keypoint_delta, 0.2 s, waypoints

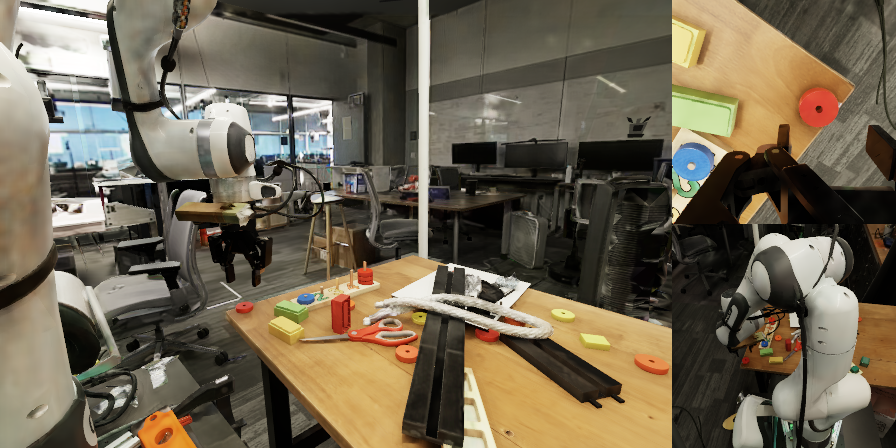R -201 254 654, 0 100 0, -94 0 34, 56. Camera 319, -1 21 98, 100 3 0

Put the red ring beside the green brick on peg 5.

R498515497506499499496500499
